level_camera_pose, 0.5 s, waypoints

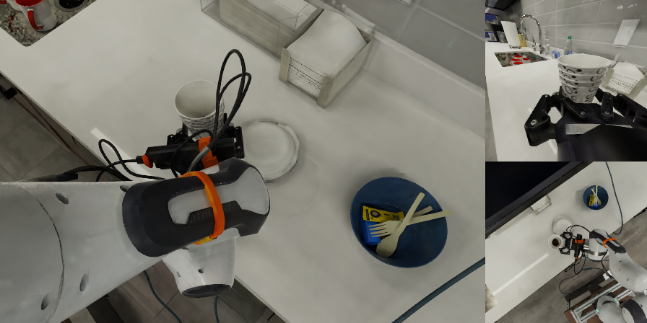R -75 622 403, -7 24 97, 99 -8 9, 76. Camera 731, 0 89 45, 100 0 0
R481655351493524597599492509076

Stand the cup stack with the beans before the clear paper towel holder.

R478656374492523597600500509076
